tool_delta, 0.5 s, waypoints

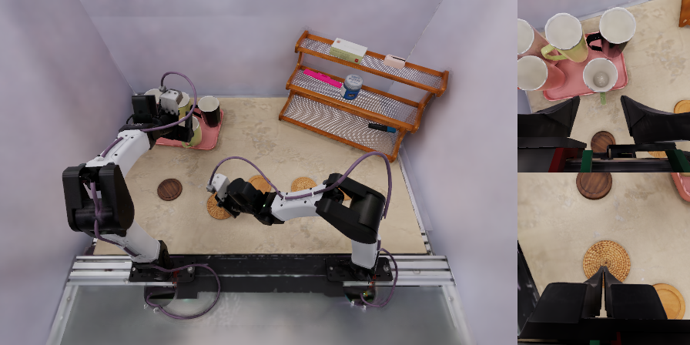R -121 814 319, -74 57 36, 43 0 90, 0. L -280 713 565, 23 63 74, 95 0 -30, 85. Camera 851, 0 88 48, 100 0 0

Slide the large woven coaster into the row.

R483498525500501500500 L500500500500500500501
